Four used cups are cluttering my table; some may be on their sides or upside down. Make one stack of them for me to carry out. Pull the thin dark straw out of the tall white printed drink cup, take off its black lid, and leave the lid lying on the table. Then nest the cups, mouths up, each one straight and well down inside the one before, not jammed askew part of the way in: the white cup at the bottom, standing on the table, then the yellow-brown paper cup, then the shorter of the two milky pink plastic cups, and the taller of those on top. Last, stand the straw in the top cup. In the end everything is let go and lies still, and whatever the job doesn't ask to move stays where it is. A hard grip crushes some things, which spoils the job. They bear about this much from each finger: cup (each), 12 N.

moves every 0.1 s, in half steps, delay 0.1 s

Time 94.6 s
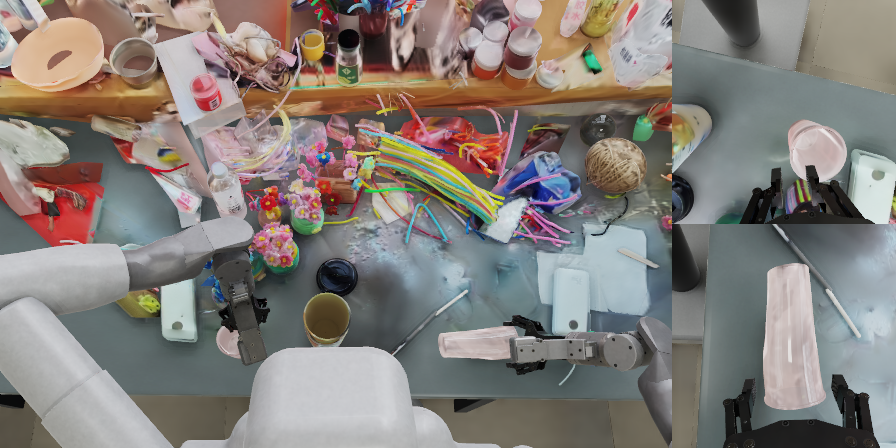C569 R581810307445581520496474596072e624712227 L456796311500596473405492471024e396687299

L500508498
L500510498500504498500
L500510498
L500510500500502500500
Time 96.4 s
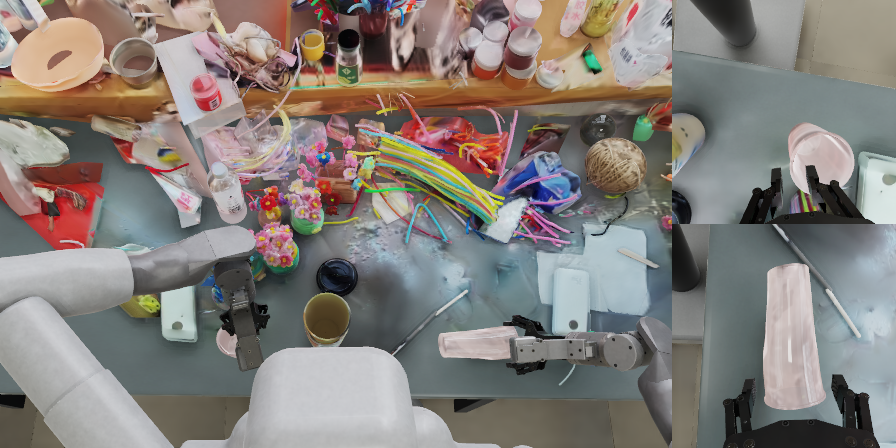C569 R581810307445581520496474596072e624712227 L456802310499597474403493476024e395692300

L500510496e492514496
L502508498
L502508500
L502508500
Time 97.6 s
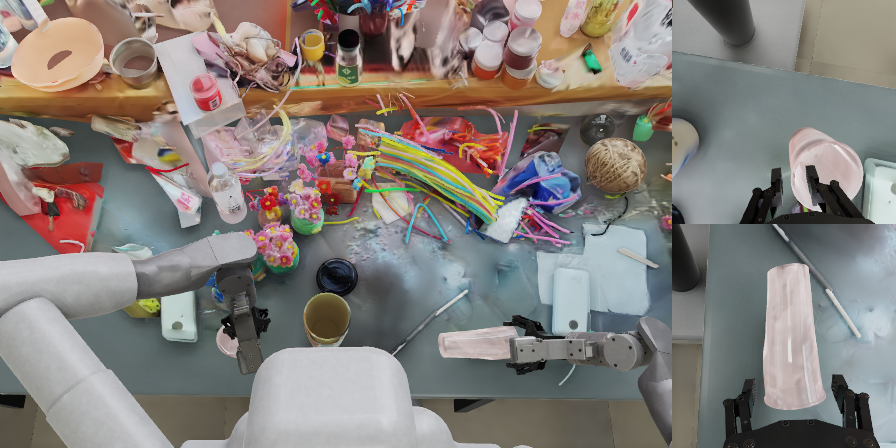C569 R581810307445581520496474596072e624712227 L455807310499597474403493477024e395696301

L500506498
L502504498
L502502500500500498483
L502502500500500498483
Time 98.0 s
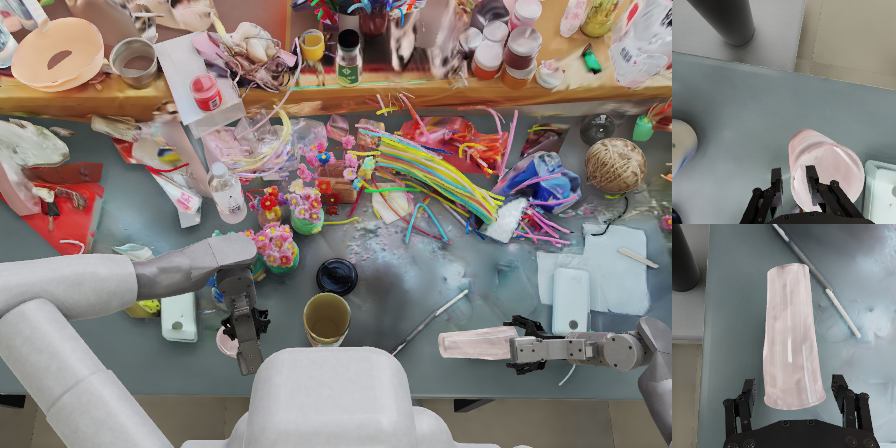C569 R581810307445581520496474596072e624712227 L455808310499596474403493476020e395697300

L500500500500500500490
hold
hold
hold
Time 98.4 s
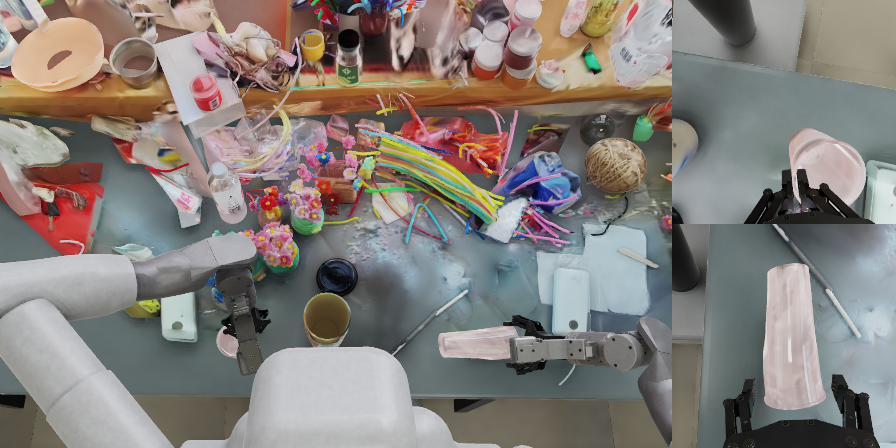C569 R581810307445581520496474596072e624712227 L455808310500597474403493476005e395697300

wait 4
L500498498
L500494500
L500484500
L500476502
L502472504
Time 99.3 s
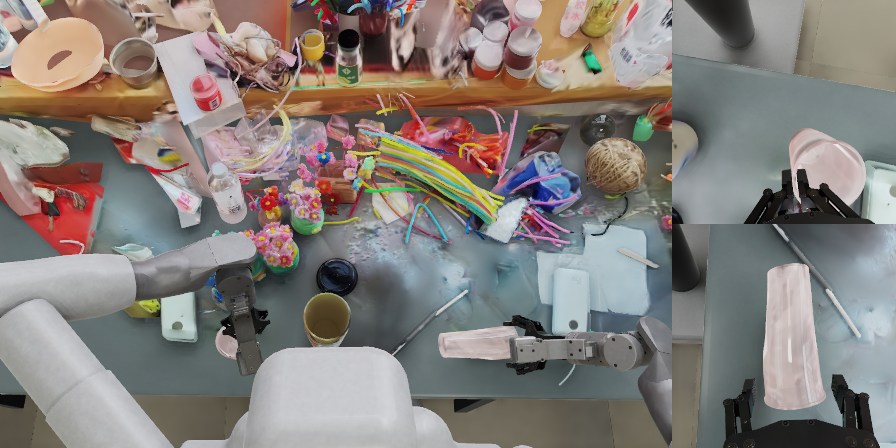C569 R581810307445581520496474596072e624712227 L455806309499596473403493477005e395696300

L502472504
L502484502
L502494502
hold
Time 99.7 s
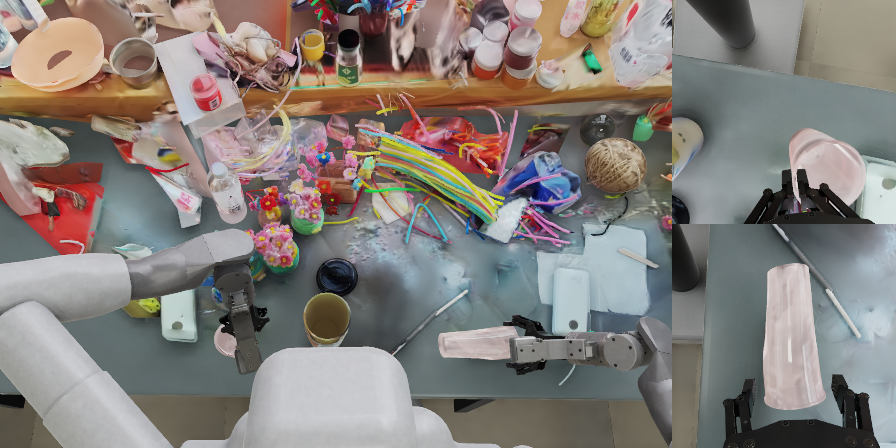C569 R581810307445581520496474596072e624712227 L455802309499596473403493477005e394694299

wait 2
L504490508502496498500e496496496
L517468521506486498500e498486496
L534438538510476497500e500472496
L547410547514468497500e504460494
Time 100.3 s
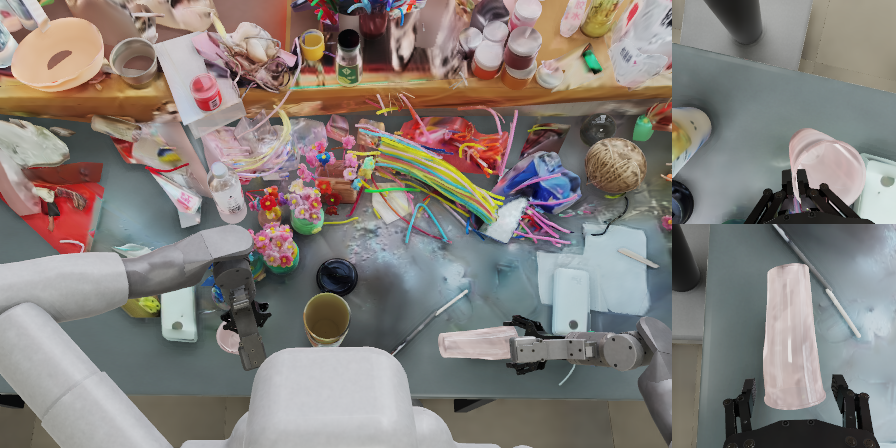C569 R581810307445581520496474596072e624712227 L458798312502597475405494469005e393692298

L553388545514462497500e504450492
L556374533512462497500e505446488
L553368517508462498500e505444484
L546370497506464498500e503444480
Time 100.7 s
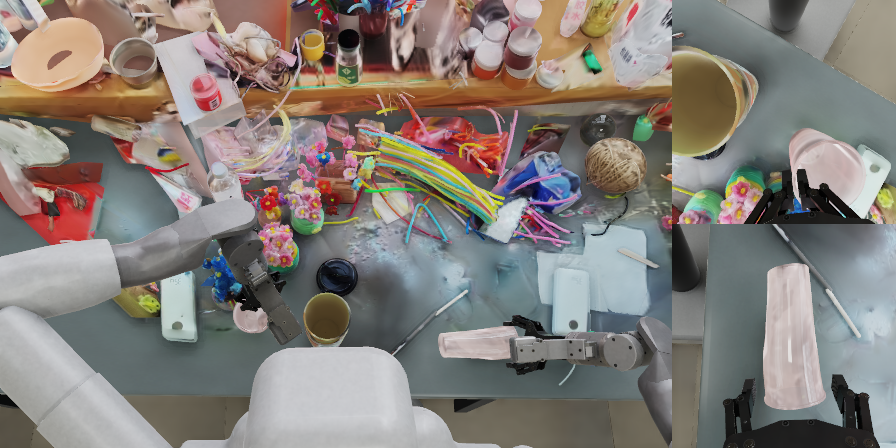C569 R581810307445581520496474596072e624712227 L468775318509598483418498443005e394683296

L537382484504470498500e503448478
L531400474500476498500e503458478
L521426477500482500500e503468484
L513456485500490500500e501480490
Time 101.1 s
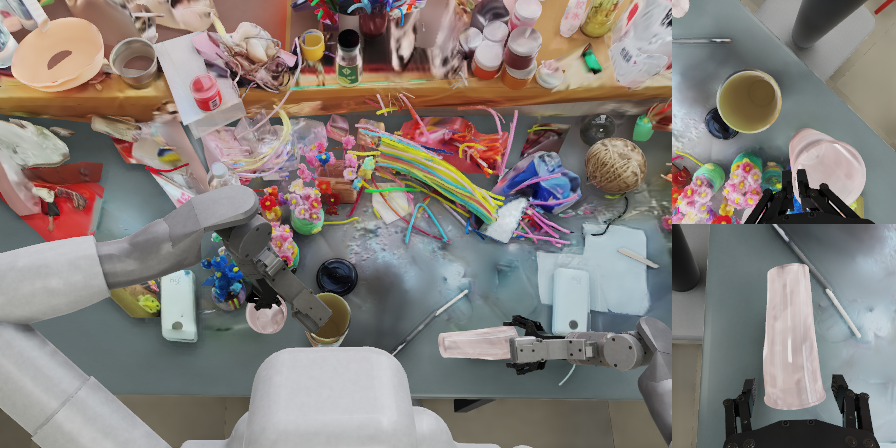C569 R581810307445581520496474596072e624712227 L475753314514598486433499426005e394674292

L506482494e502492496
L500496498
hold
hold
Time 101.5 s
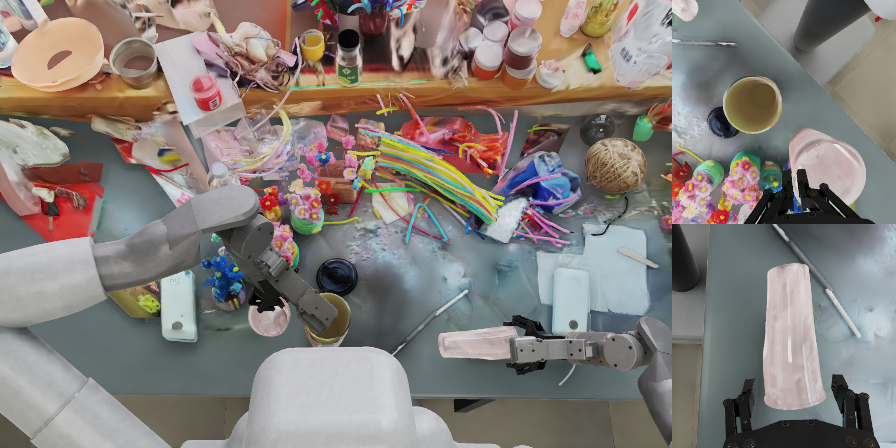C569 R581810307445581520496474596072e624712227 L476749312514598486435499424005e395671291

hold
L510498505500494500500e508498506
L537498516496480498500e527494522
L566498528492464498500e552490541
L580500533488454501500e569492552
L580504531488454505500e575496552
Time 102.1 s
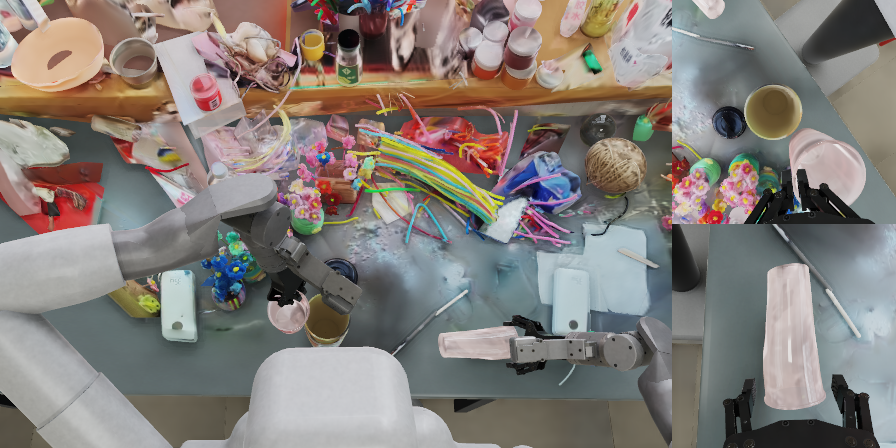C569 R581810307445581520496474596072e624712227 L485748316518597485451495413005e401670296

L565506524490462507500e569500542
L541506514492476504500e546502527
L517504509498490502500e521502511
L504504506
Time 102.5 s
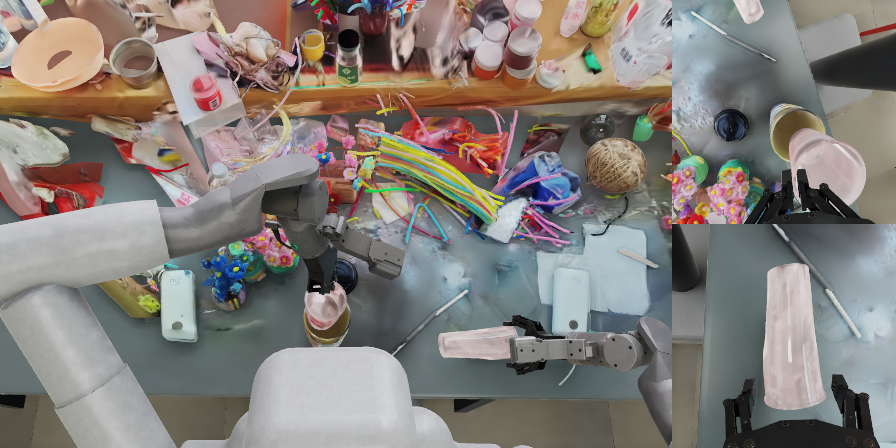C569 R581810307445581520496474596072e624712227 L496749319518597483472488405005e412669303

hold
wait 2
L502506500500500496500
L500510500502500492500
L498512498501500490500
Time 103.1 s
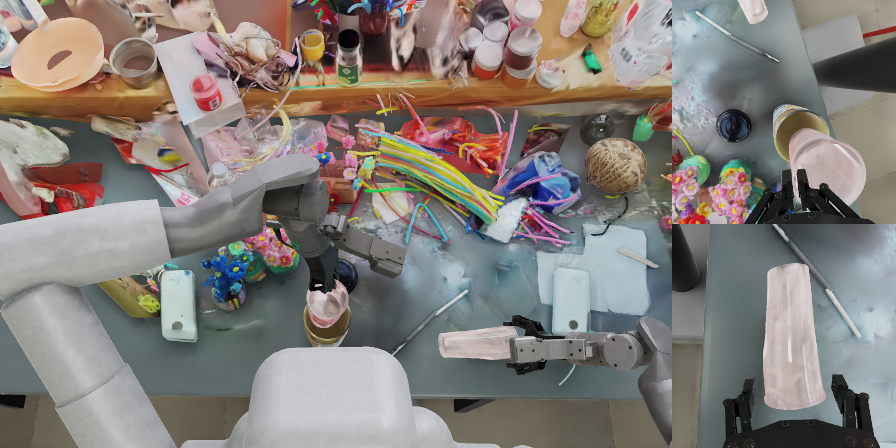C569 R581810307445581520496474596072e624712227 L497750320520597484473490404005e412670303

L500512498501500490500e481502491
L500518498e494498494
L494524500
L496526498
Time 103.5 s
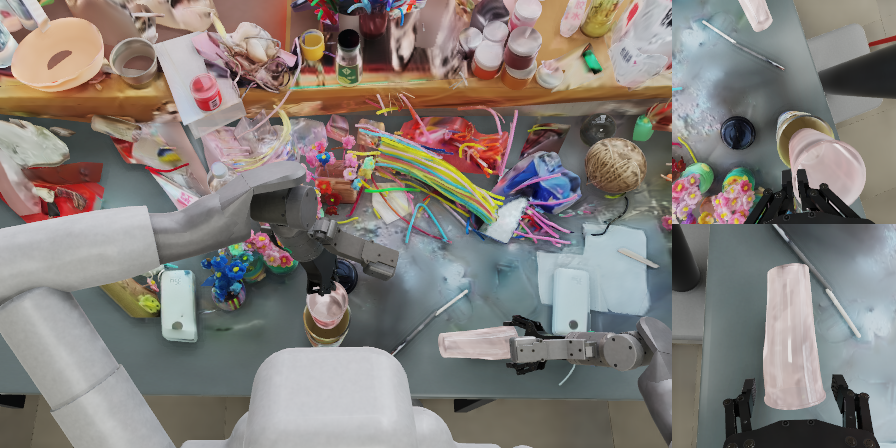C569 R581810307445581520496474596072e624712227 L497753320525596485472492404005e409672302

L498530496
L498530498
L498530498
L498530498
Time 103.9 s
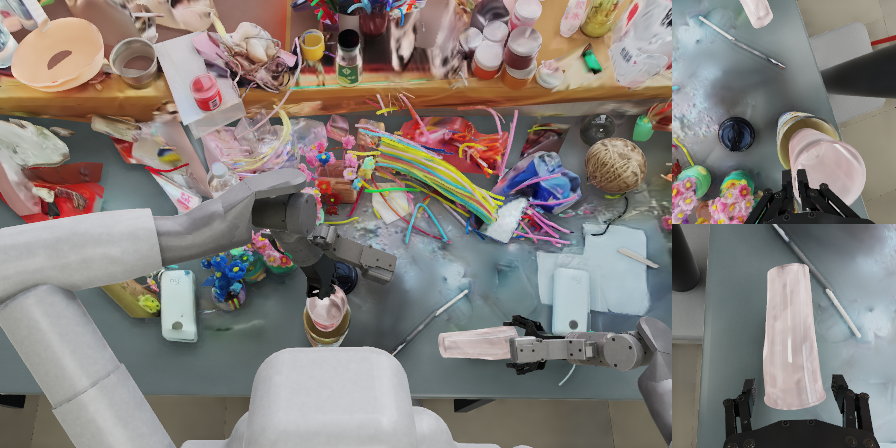C569 R581810307445581520496474596072e624712227 L497758320525596485473492404005e408674304

L498530498
L498530498
L498530496
L498530496
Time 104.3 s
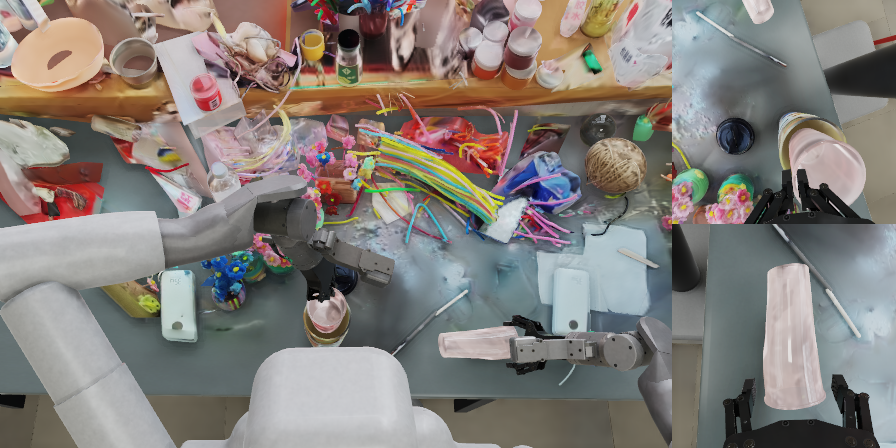C569 R581810307445581520496474596072e624712227 L496763320525596485473492404005e408677305

L498530496
L498530498
L498528498e506506506
L500518498e506500504
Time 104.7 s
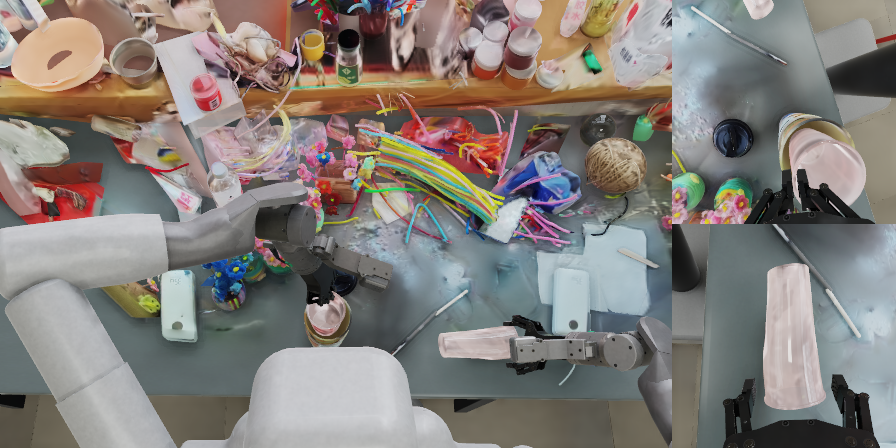C569 R581810307445581520496474596072e624712227 L496769320525596485473492404005e409679306

L498510498
L500508500
L500510500
L500512498
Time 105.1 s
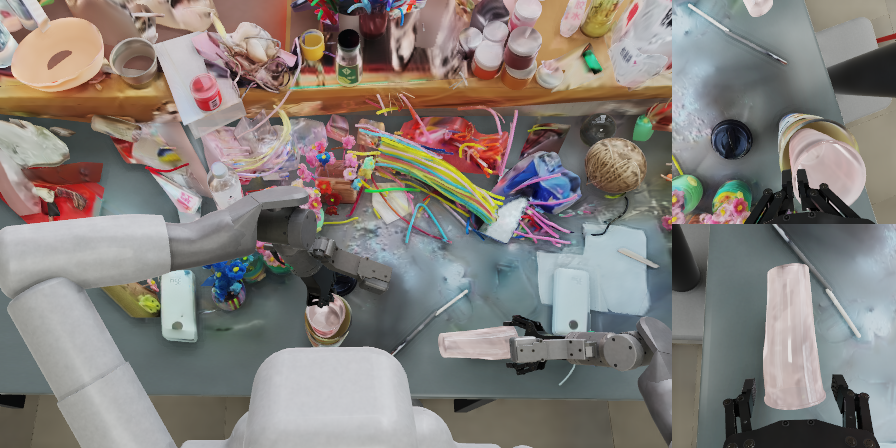C569 R581810307445581520496474596072e624712227 L496771320525596485473492404005e409680306

L500508500500502500511
L500504500500502502511
L498502500500500502508
hold
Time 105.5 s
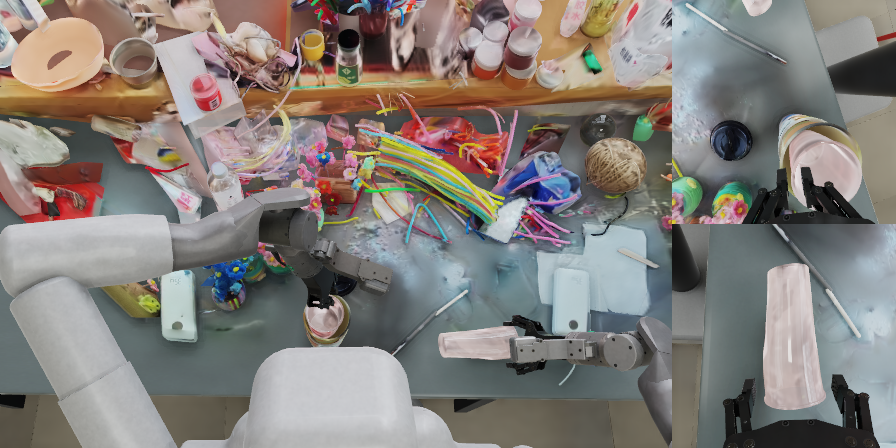C569 R581810307445581520496474596072e624712227 L496772320524596485472492404015e410680307

hold
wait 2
L498490500
L498480502
L498474502
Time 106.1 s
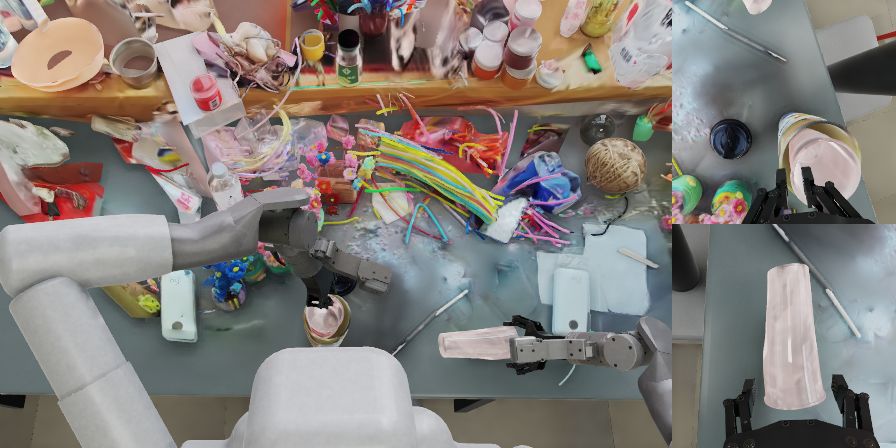C569 R581810307445581520496474596072e624712227 L496771320524596485472492404015e410679307

L500472502
L498470504500500498507
L498468504500500498507
L500476504500500500505
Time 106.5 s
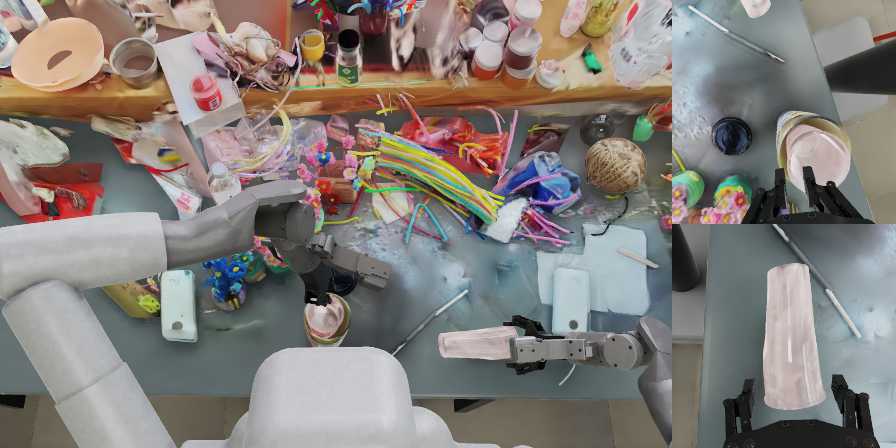C569 R581810307445581520496474596072e624712227 L495766320524596484472491404019e409677305

L502488504
hold
hold
hold
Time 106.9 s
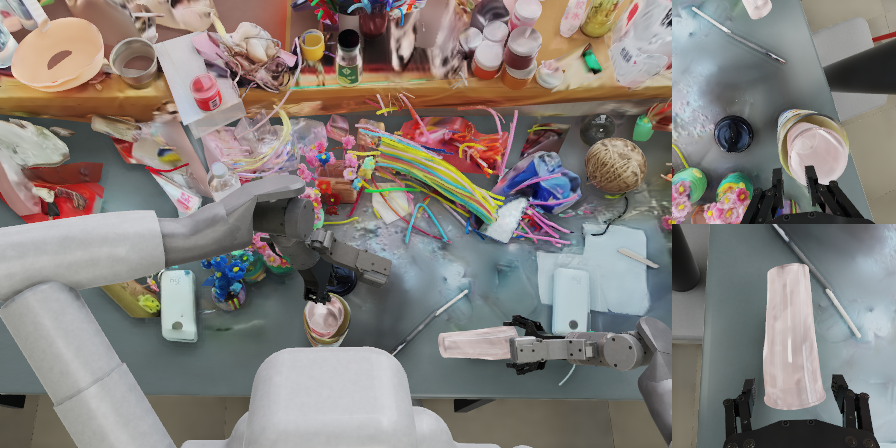C569 R581810307445581520496474596072e624712227 L495764321524596484472491404022e408676304

hold
L496498508500498498500e492502496
L482496533499496490500e477504487
L460496566499492484500e456508474
L429498590501488480500e442512465
L401502596503488478500e433516456
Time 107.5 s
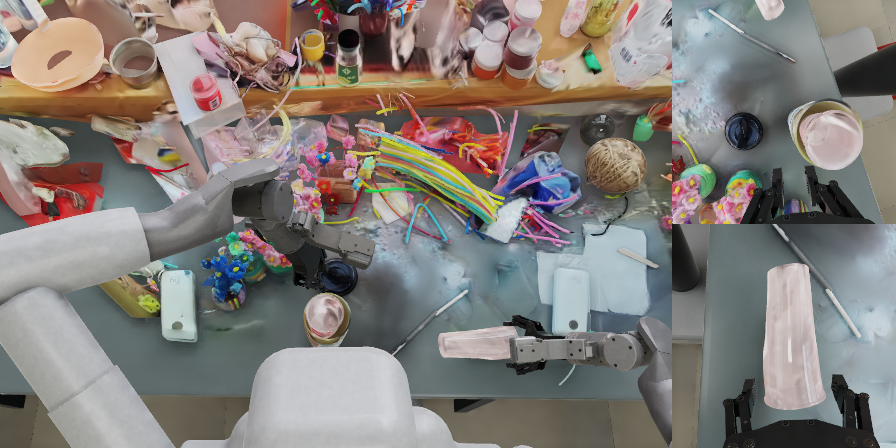C569 R581810307445581520496474596072e624712227 L490763329533593485474493404022e403677301

L375506589503488480500e431520448
L362512572503488484500e437522448
L365516552503490488500e447522451
L388518530502494492500e462520460
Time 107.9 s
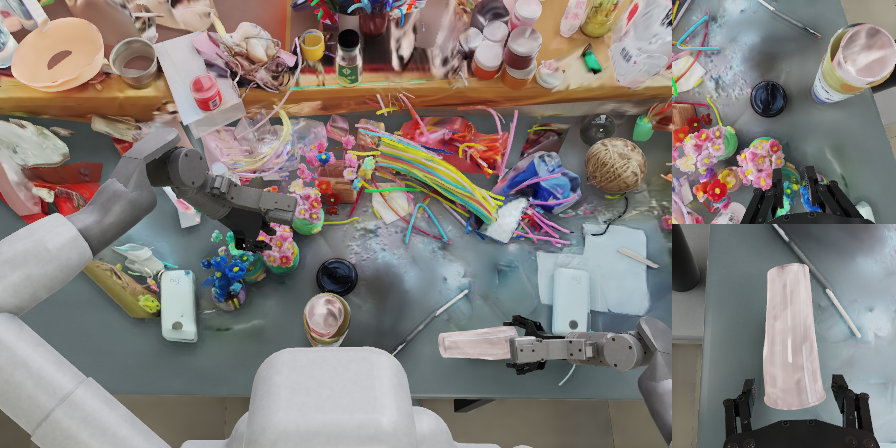C569 R581810307445581520496474596072e624712227 L466764345547588489479499402022e390680292

L427512514e477514475
L468506504e491506490
L494504500
hold
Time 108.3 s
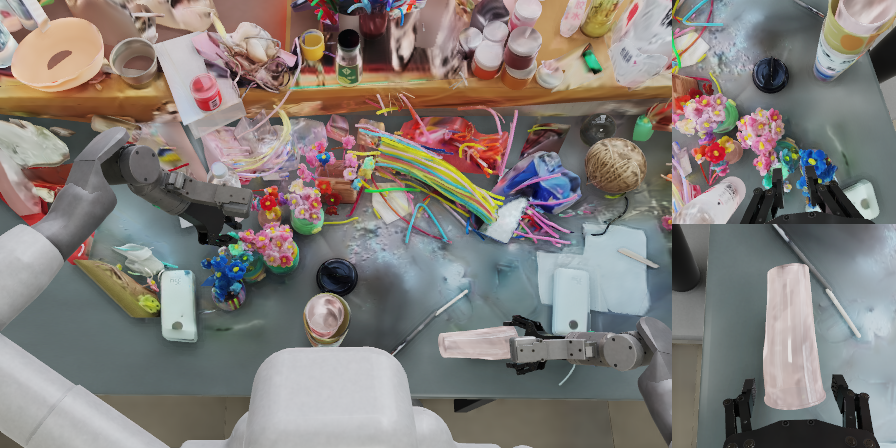C569 R581810307445581520496474596072e624712227 L454766348549587490481500402022e386683287

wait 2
R496506500
R490514503498504502500
R488518505
R488518505
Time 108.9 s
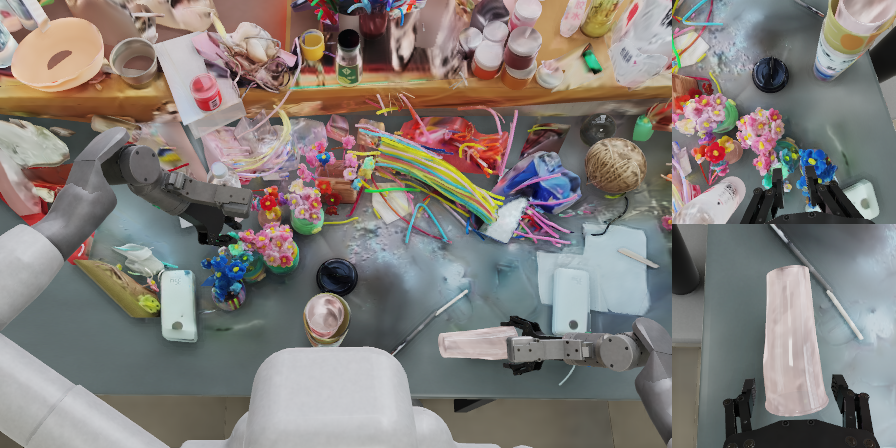C569 R580811307445581520497475597072e624712228 L454766348549587490481500402022e386683287

R488516505
R488518507
R488518507
R490516509
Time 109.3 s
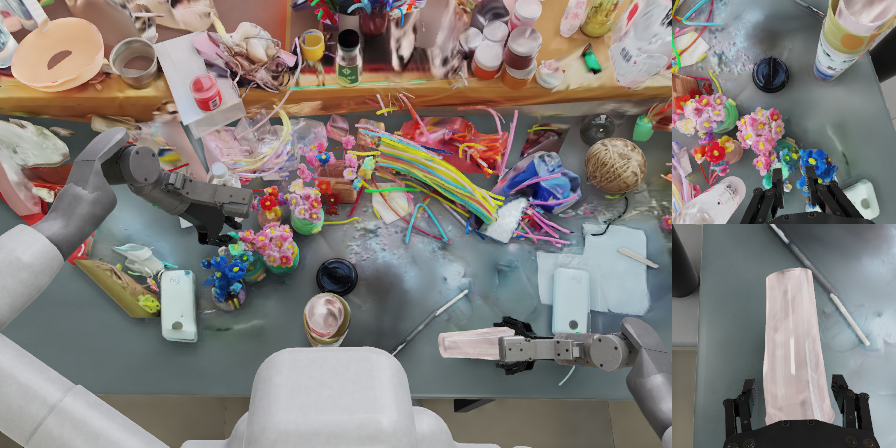C569 R577815307445581520498475597072e625713232 L454766348549587490481500402022e386683287

R494508506
R492510506
R492514504
R492510504
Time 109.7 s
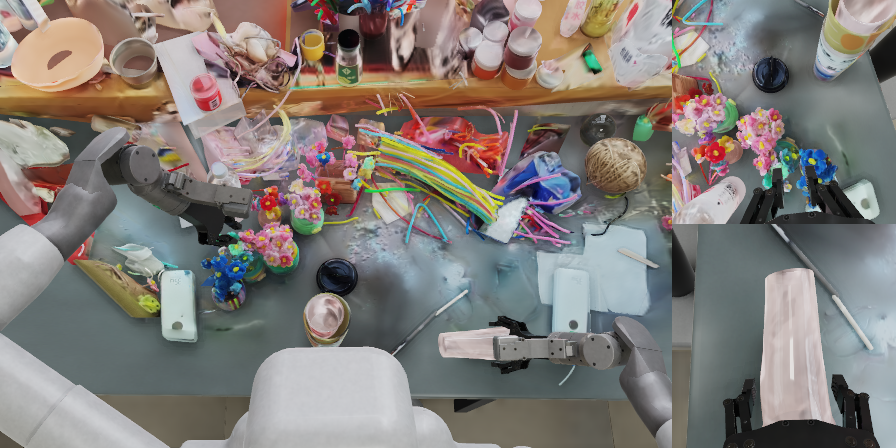C569 R575818308445581520497475597072e625715233 L454766348549587490481500402022e386683287

R494506506
R494506504
R494508504
R496508504
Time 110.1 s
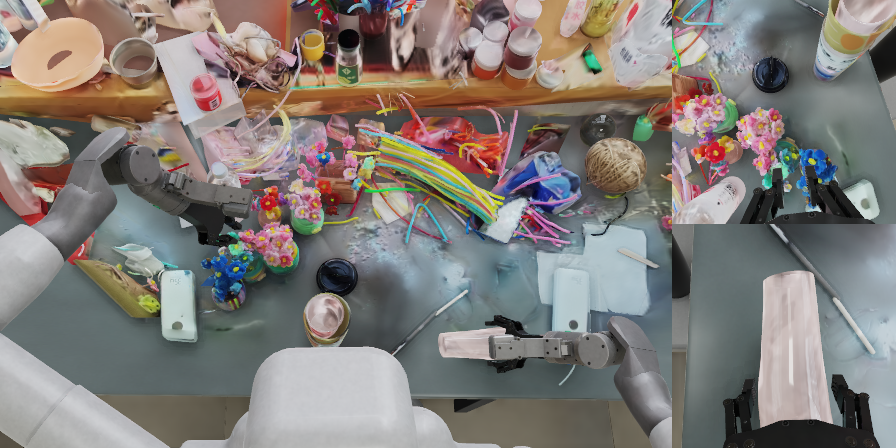C569 R574819309445581520497475597072e624718233 L454766348549587490481500402022e386683287

R498504504500500500495
R500500502500500500495
R500500500500500500494
R500500500500500500494
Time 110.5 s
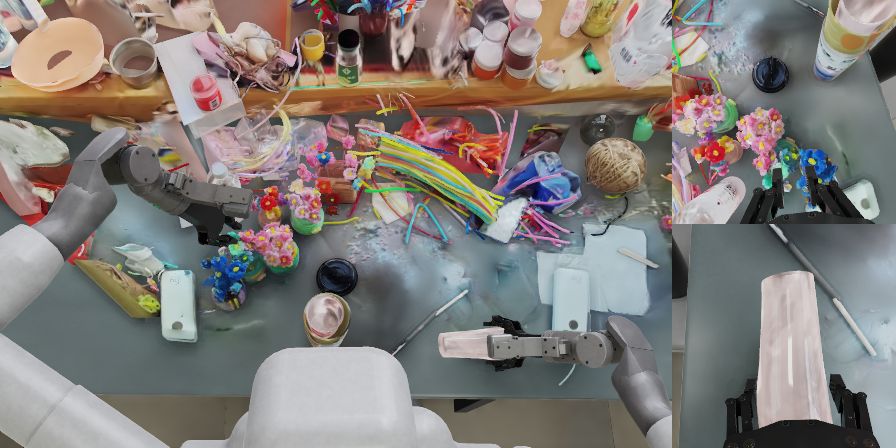C569 R574820309445581520497475597068e623720233 L454766348549587490481500402022e386683287

hold
hold
hold
R500500500500500500507
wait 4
R500492500
R500484500
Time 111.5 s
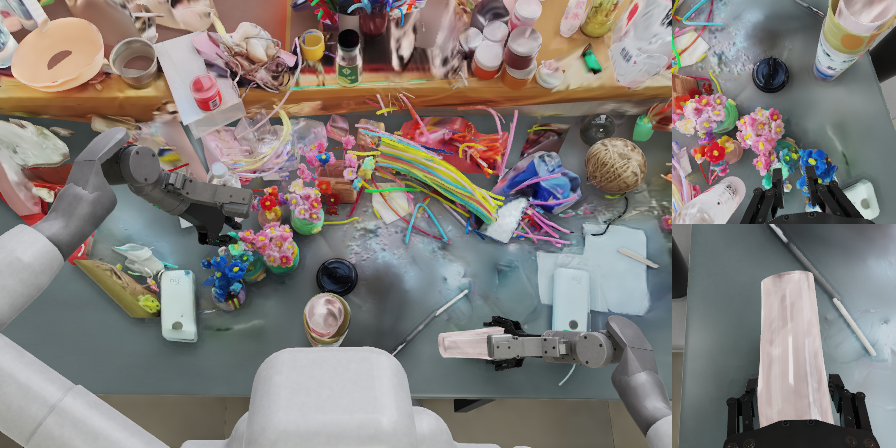C569 R574820309445581520497475597066e624719233 L454766348549587490481500402022e386683287

R500480500
R500482500
R500482498
R500480498
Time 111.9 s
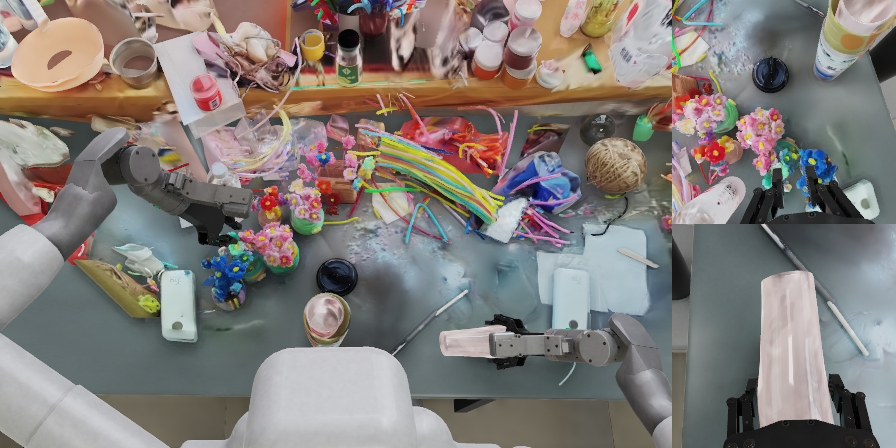C569 R574816309445581520498475597066e625715233 L454766348549587490481500402022e386683287

R500488498
hold
hold
hold
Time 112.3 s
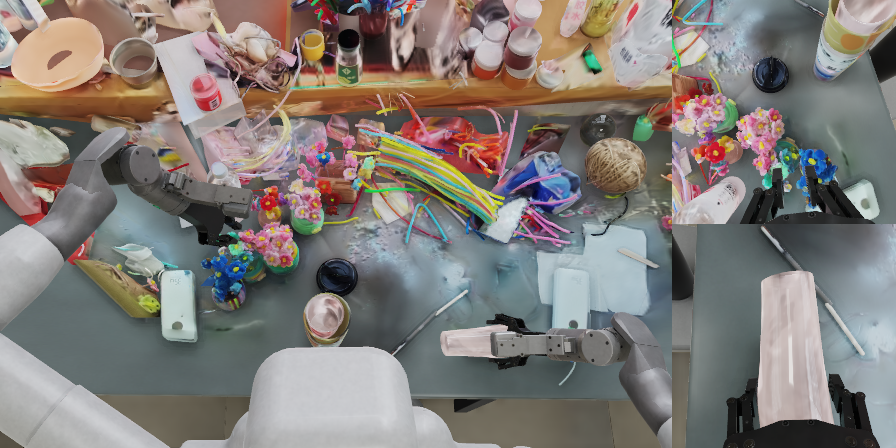C569 R574814309445581520497475597066e625713233 L454766348549587490481500402022e386683287

hold
R500488500
R500476500
R500472498
R500482496
R500492496
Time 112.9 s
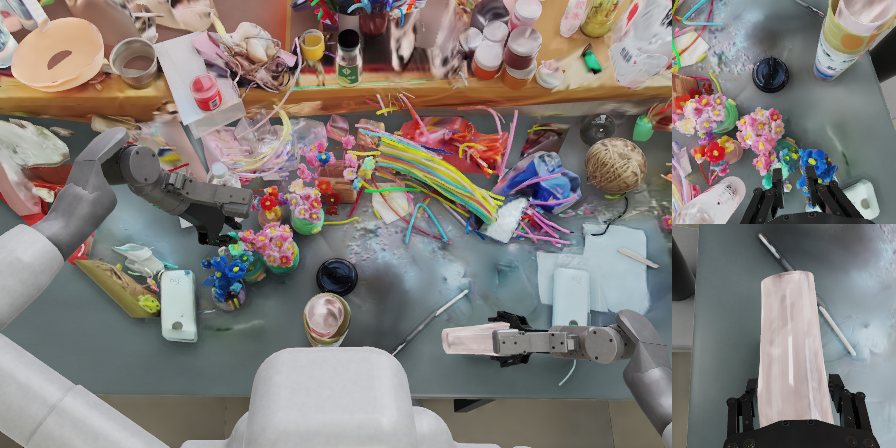C569 R574810309445581520497474597066e625711232 L454766348549587490481500402022e386683287

hold
hold
hold
hold
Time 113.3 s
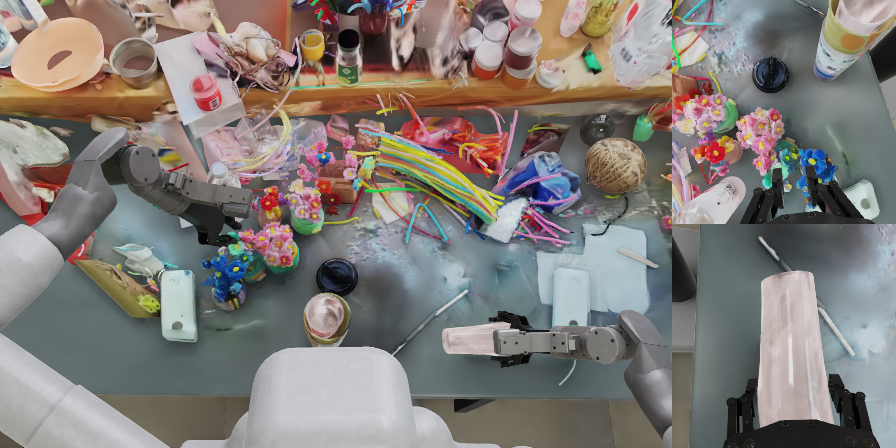C569 R574809309445581520497475597066e625711231 L454766348549587490481500402022e386683287

R500502502502500500500e500502498
R499500510506498498500e500504500
R495498520510498497500e498508502
R490494533516496497500e498510504
R489490545520494495500e498514506
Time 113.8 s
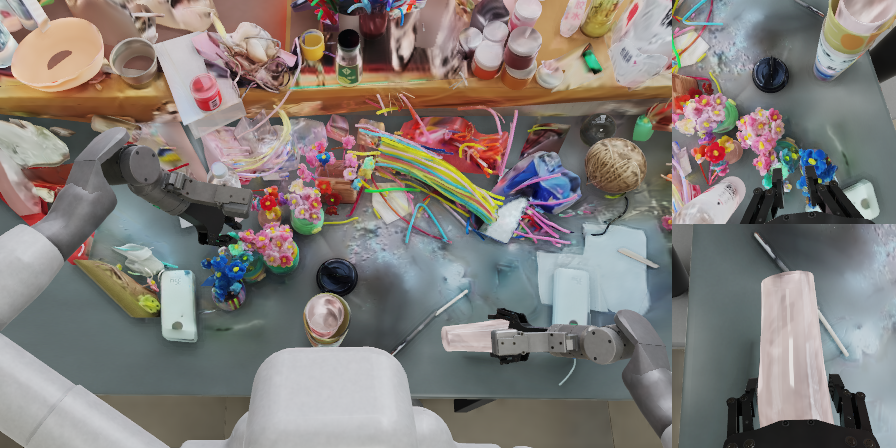C569 R574809312446581523495470595066e625712231 L454766348549587490481500402022e386683287

R483484555526490495500e498518508
R478478565532490494500e499520510
R470472570536488494500e497520512
R464462576538484494500e497522516
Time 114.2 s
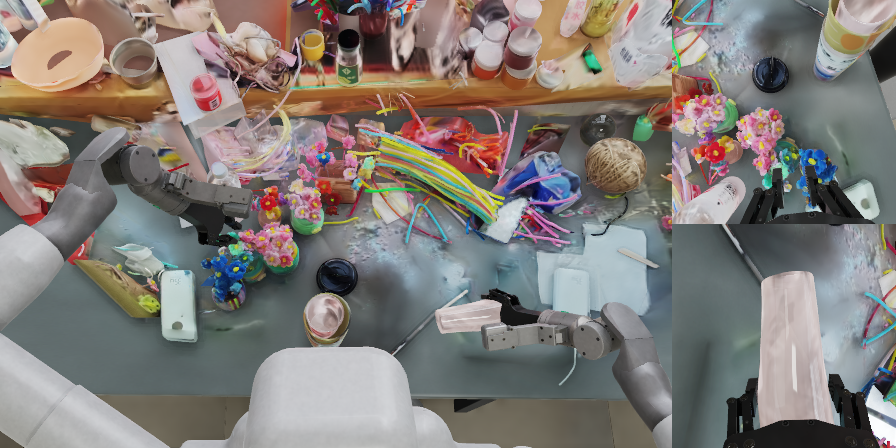C569 R571807323449578535487452587066e625715233 L454766348549587490481500402022e386683287

R455452583542482494500e497524522
R445440587548480493500e495524526
R435428586550478495500e496524528
R427416582552476495500e496522532
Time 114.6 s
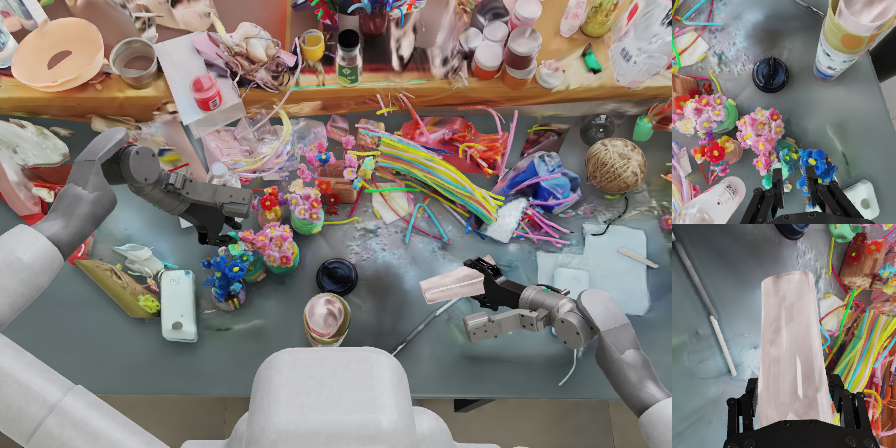C569 R561797339447568551473429565066e624720238 L454766348549587490481500402022e386683287

R416402577556472495500e496520538
R408392565558468495500e494518542
R399384554558466495500e495514546
R392380538560462495500e495510550
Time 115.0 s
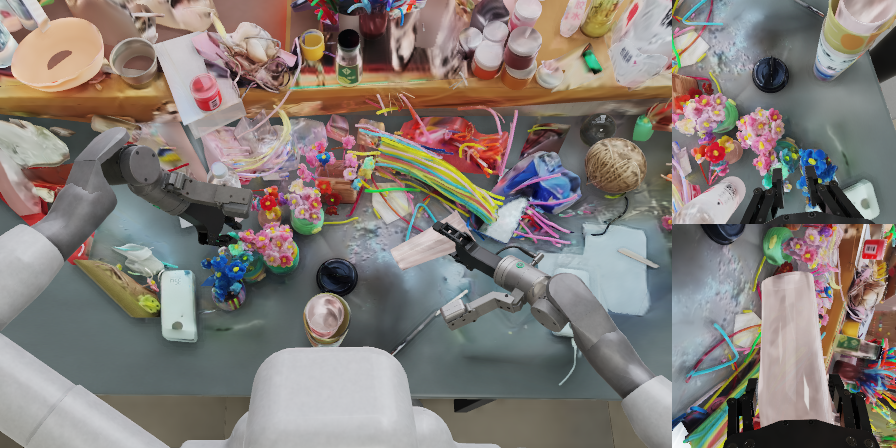C569 R544778354438547562459412525066e623723245 L454766348549587490481500402022e386683287

R387376520560460495500e493506552
R386380499560458495500e493500552
R387384480560454493500e493494554
R392396464558454491500e493488556
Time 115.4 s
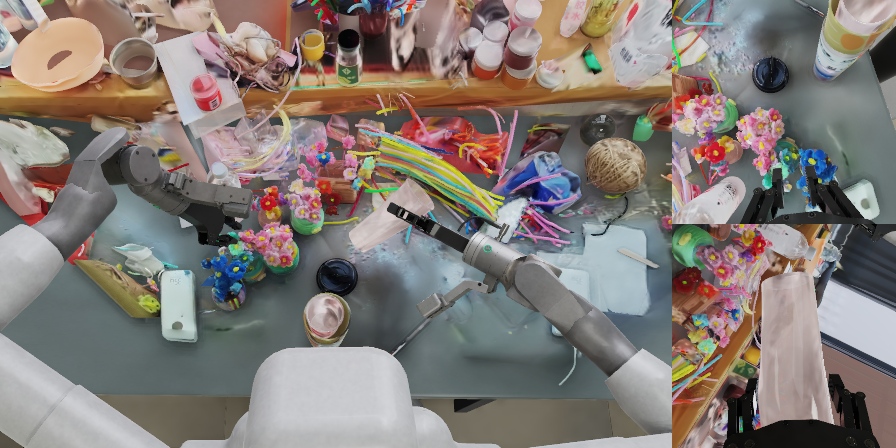C569 R522754356421524557455415473066e622724255 L454766348549587490481500402022e386683287

R399406450555452489500e493482554
R408422435553452485500e493476552
R420438426551452483500e493472548
R429456422547452483500e493468546
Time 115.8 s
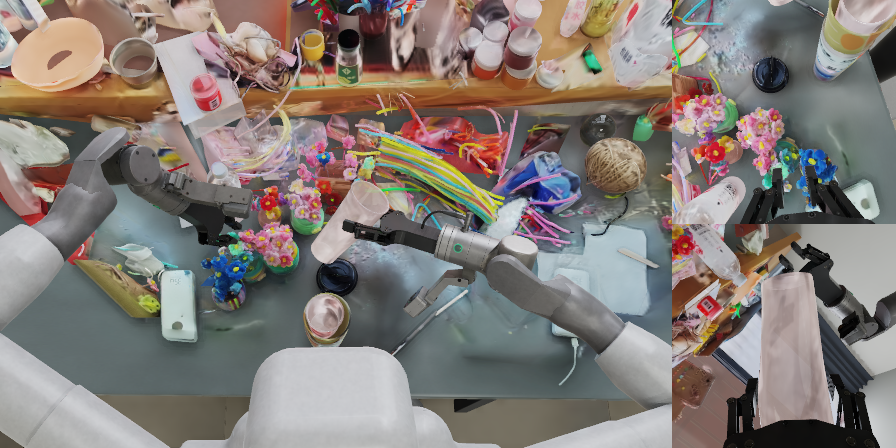C569 R502737344407514534465439429066e621721266 L454766348549587490481500402022e386683287

R444472423543456482500e492466543
R458486424541458480500e494464536
R470498428537460478500e494462532
R480508435533464478500e494462528
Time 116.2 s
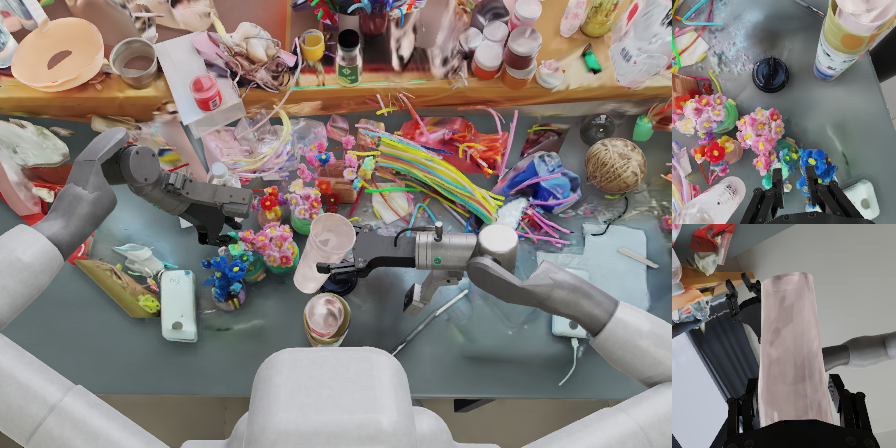C569 R491733328403522508486469406066e619714274 L454766348549587490481500402022e386683287

R491512442531466478500e495462524
R499516452527470478500e495466518
R504518464523476481500e497470514
R506518472519480485500e497472512
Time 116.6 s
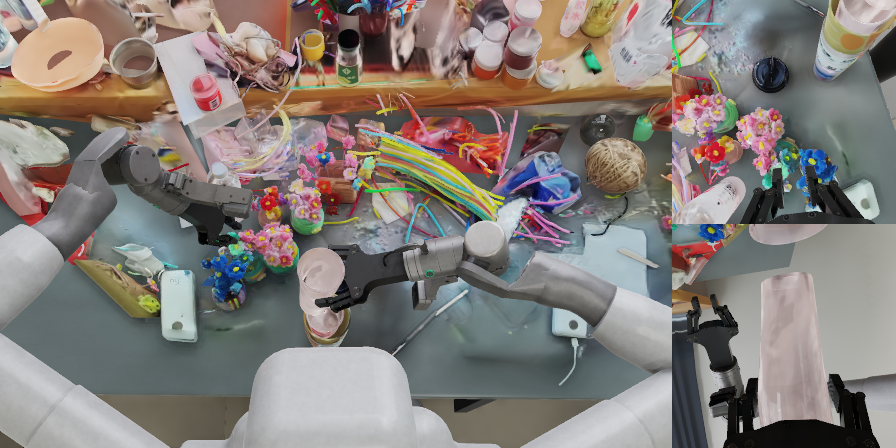C569 R490737317407537492505490401066e618707278 L454766348549587490481500402022e386683287

R509514477515484487500e496478508
R507510486509488489500e498484506
R504506492506494494500e498490504
R502504498e500496502
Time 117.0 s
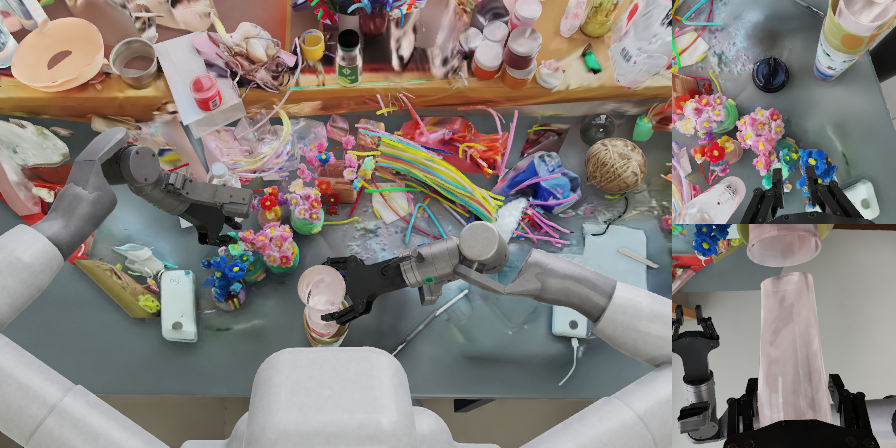C569 R491740313412545486515499401066e618703280 L454766348549587490481500402022e386683287

hold
hold
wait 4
R500504500
R500508500498500502500
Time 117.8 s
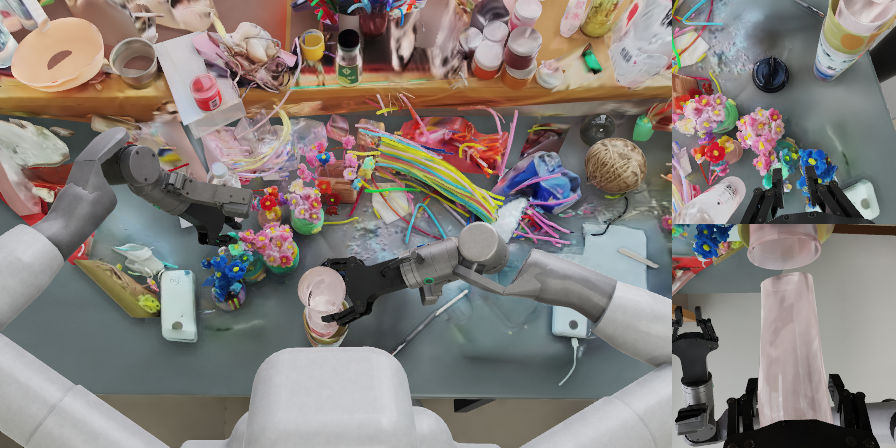C569 R491740312412546486515500401066e618703280 L454766348549587490481500402022e386683287

R500512498
R502516500
R502514500
R502512500
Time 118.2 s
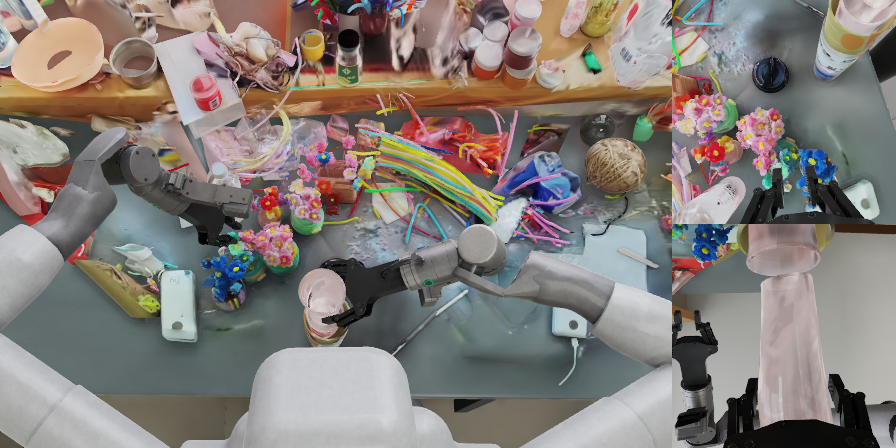C569 R491742312412545486516499401066e618704280 L454766348549587490481500402022e386683287

R500518500
R500524500
R500528500
R498526500
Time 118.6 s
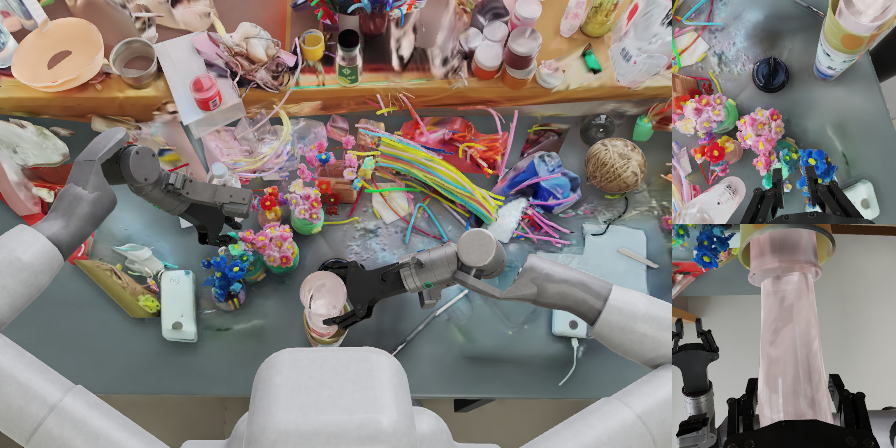C569 R491746312412545486515499401066e618705279 L454766348549587490481500402022e386683287

R498526498
R498528498
R500528498
R500526498
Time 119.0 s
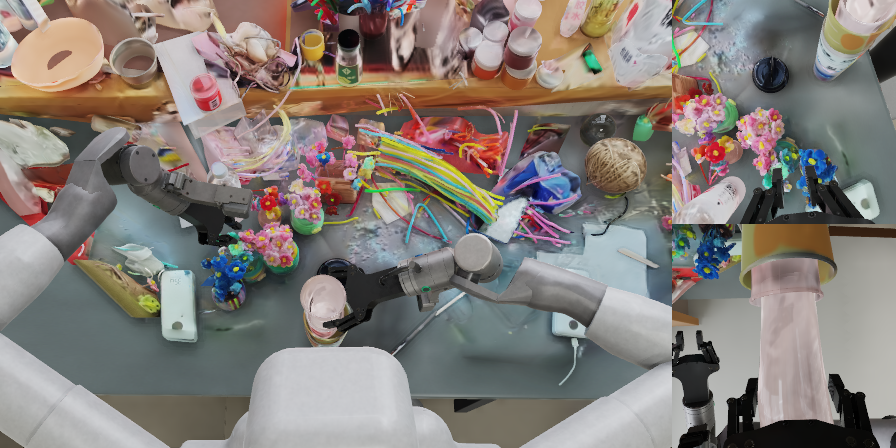C569 R491751312412545486515499401066e617706280 L454766348549587490481500402022e386683287

R498526498
R498528500
R498522500
R498514498
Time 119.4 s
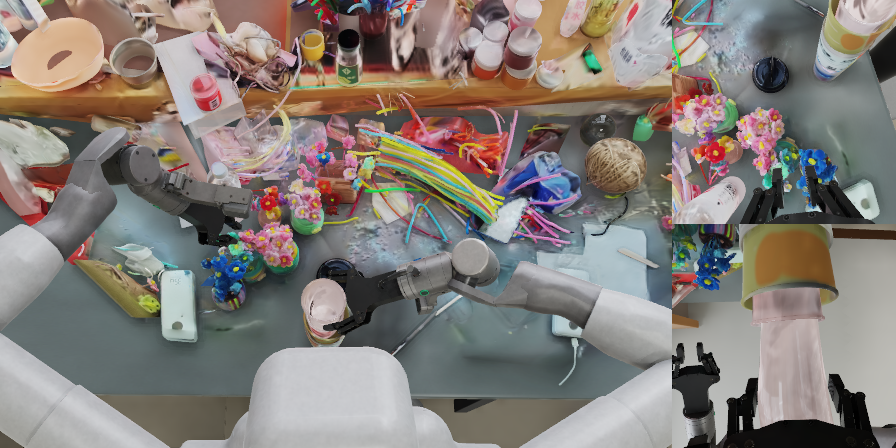C569 R491756312412545486515499401066e617708280 L454766348549587490481500402022e386683287

R498508498
R500510498
R500506500498500502514
R498504500498500502507
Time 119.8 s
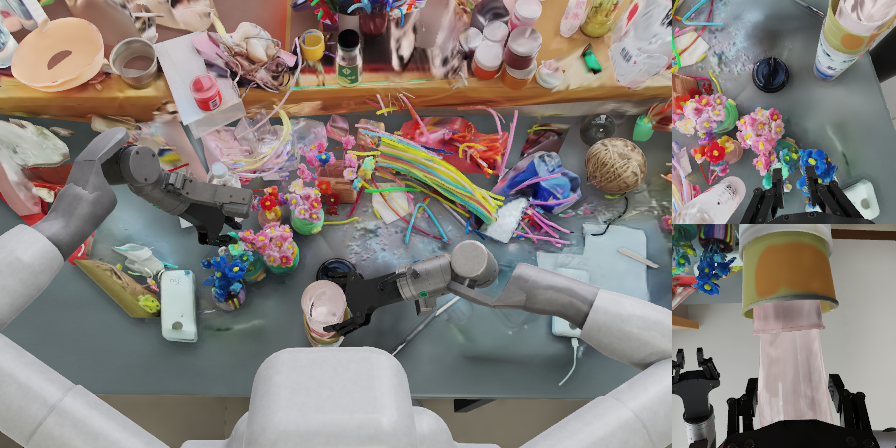C569 R491758312412545486515499401067e617709281 L454766348549587490481500402022e386683287

R498502498498500500505
hold
hold
hold
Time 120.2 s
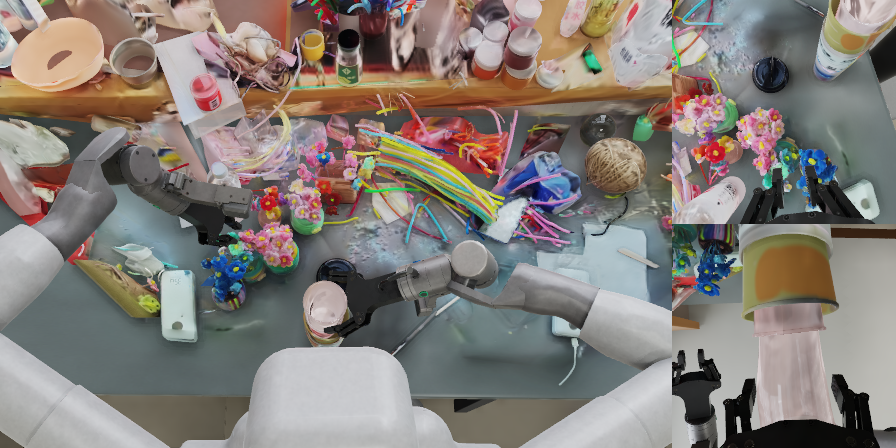C569 R491758312412545486515498401072e617709280 L454766348549587490481500402022e386683287

R508494500
R516488501
R522484507
R522482507
R522482507
